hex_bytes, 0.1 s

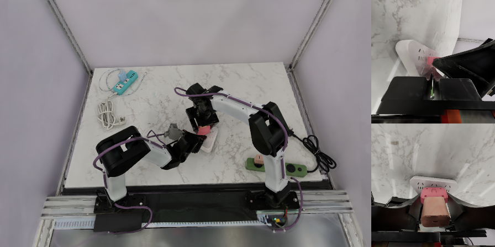R 53 883 507, -12 97 20, 93 4 37, 65. L 53 904 471, 37 49 79, 36 -86 37, 0. Camera 956, -2 86 52, 100 3 0

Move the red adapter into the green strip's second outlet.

8008057D07F47EA7FEB788017F9807800800800FFF
